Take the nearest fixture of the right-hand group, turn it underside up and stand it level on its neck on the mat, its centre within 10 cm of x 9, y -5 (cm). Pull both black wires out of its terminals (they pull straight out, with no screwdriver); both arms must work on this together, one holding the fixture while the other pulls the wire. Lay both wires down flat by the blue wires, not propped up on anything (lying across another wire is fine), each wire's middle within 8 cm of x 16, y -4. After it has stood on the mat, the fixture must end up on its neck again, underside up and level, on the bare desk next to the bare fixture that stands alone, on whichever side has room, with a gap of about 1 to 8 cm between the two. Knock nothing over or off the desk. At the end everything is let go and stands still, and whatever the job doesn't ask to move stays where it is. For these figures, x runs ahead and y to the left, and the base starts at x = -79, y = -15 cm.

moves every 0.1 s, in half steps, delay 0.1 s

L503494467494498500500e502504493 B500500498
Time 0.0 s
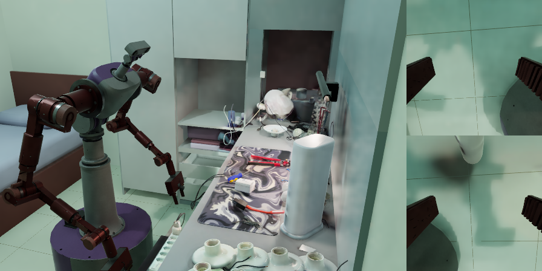C520 R420796565525597494468503405092e321683590 L467795758524597493465502406092e376675791 E500542

R492502496 L513476381477492500500e508512476
R493502498 L522440265452486502500e519524453
R496502499 L524386167430484506500e529532432
L514418287455490503500e518520455
L502380266450492507500e524520447
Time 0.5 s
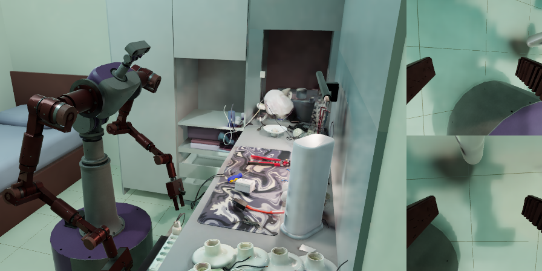C520 R420796565525597494468503405092e321683590 L473776702525587457475463411092e381680781 E500542

L477286158422492520500e537526419
L484336259445498511500e527518439
L465312289447502517500e527514439
L420216231426506531500e538516416
L444294320449506518500e528510441
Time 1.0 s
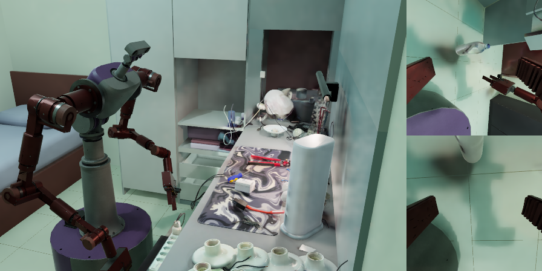C520 R419796565524597494468503405092e320683590 L462721632512550414490414449092e388684766 E500542

L433312371457512517500e524504447
L398254358448518527500e529504434
L431330410466514517500e520502455
L448384451478512510500e514500467
L452402462481510511500e510498475
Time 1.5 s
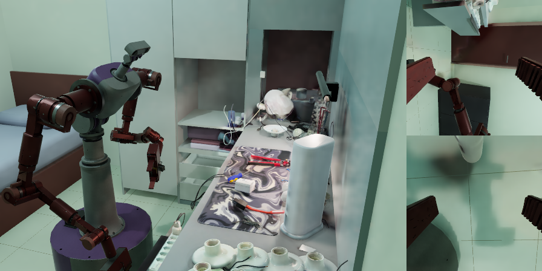C520 R418796565524597494467503405092e320683590 L443678606494521402501402479092e395685752 E500542

L474446480489504506500e503498486
L497494497
hold
hold
hold
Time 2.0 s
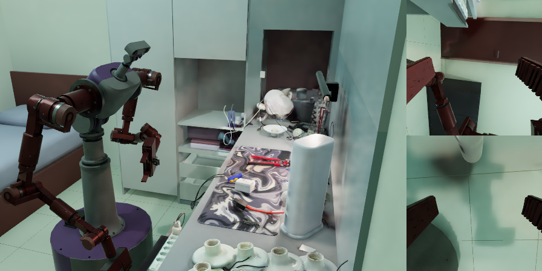C520 R418796565524597494468503405092e320683590 L440669603492515401504401485092e396685750 E500542

hold
R497500492e498500494
R490496474e491496482
R478492446498502501500e484492463
R468486418496504501500e475486443
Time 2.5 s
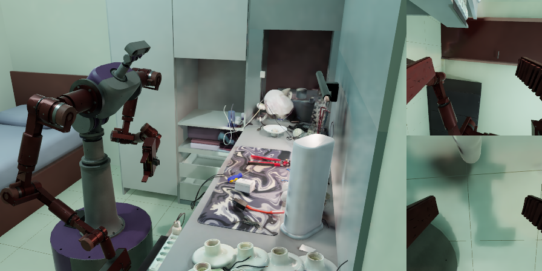C520 R417795559525597494467502406092e318682585 L440669603492515401503401485092e396685750 E500542

R462478395494504500500e469480426
R456468373494506500500e464470411
R452456356494506500500e461460399
R453438342492504501500e460446389
R455422335492504501500e461432380
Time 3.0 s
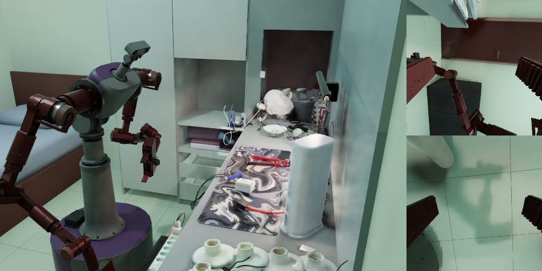C520 R406785526524596488463497407092e310672563 L440669603492515401503401485092e396685750 E500542

R463404333491504499500e464418377
R469386333491502499500e468402376
R478370340491500499500e475386377
R490356350491498499500e483374383
R501344363491498499500e492362390
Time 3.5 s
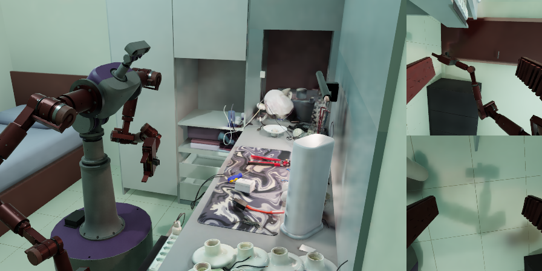C520 R399755485525595481461491408092e303647532 L440669603492515401503401485092e396685750 E500542

R514334380491496499500e502352399
R524330402493494498500e513346412
R536330423494494500500e524342425
R543334444494492502500e535342438
R550340463494492502500e542346453
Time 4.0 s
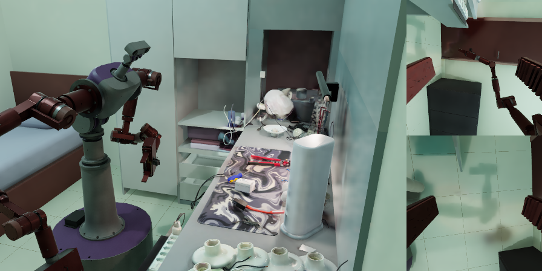C520 R407711460527593476465487407092e307609511 L440669603492515401503401485092e396685750 E500542

R553352481496492501500e548352468
R555368499499492503500e552362479
R556378507497492503500e553374489
R553394517498492505500e554388497
R546410522499492504500e548404504
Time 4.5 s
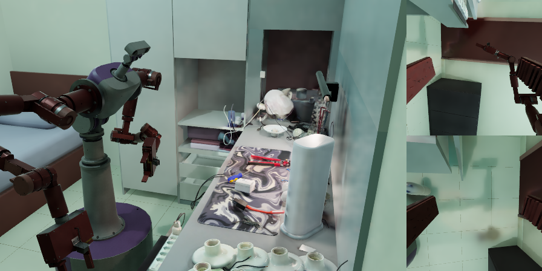C520 R420677460526594476472484405092e319575504 L440669603492515401503401485092e396685750 E500542

R540428524499494503500e543420508
R532446523499496503500e536436510
R524460519e526454508
R513478512e517474505
R504492505e507490502
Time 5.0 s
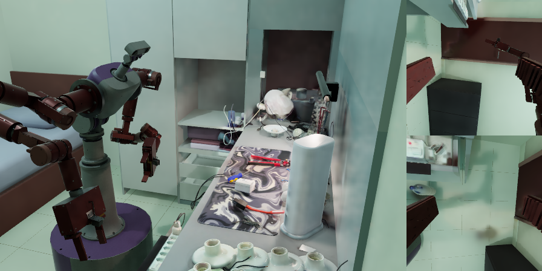C520 R428664466525594477475483405092e327560506 L440669603492515401503401485092e396685750 E500542

hold
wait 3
B505501505
B510501510
B515501514
B518502517
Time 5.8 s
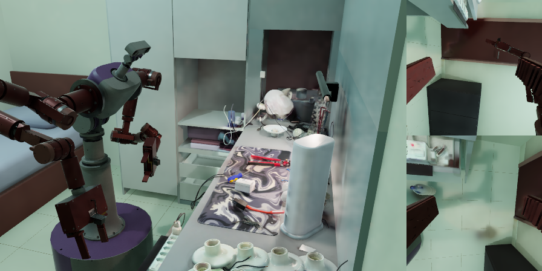C520 R431664466525594477476483404092e331558505 L442669603493515401504401485092e397685750 E500542

B520502519
B520503519
B520503519
B520503520
B520503520
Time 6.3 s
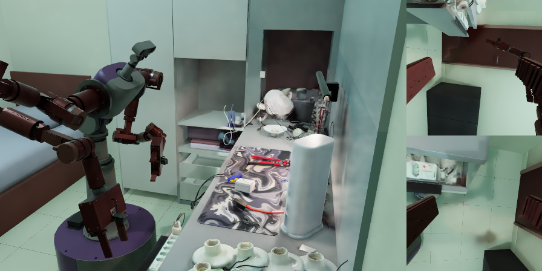C520 R447664468526594478481483403092e345558503 L452669606498515401504401485092e399685750 E500542

B520503520
B519503520
B519503519
B519503519
B520503519
